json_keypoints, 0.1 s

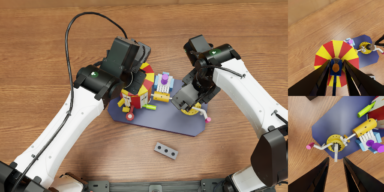R 297 -137 130, 1 0 -100, 75 66 1, 34. L 337 61 213, 47 -26 -84, -51 -86 -3, 34. Camera 30 36 886, 33 -1 -94, -2 -100 0
{"right": {"points": [295.6, -137.7, 250.1, 276.3, -155.1, 129.8, 316.8, -119.3, 130.3]}, "left": {"points": [280.3, 91.9, 314.3, 323.4, 37.9, 212.5, 351.0, 84.4, 213.9]}}

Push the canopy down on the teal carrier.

{"right": {"points": [295.5, -137.7, 250.1, 276.6, -155.0, 129.8, 316.9, -119.3, 130.4]}, "left": {"points": [282.8, 91.3, 311.3, 320.6, 37.7, 207.2, 349.0, 84.7, 207.8]}}
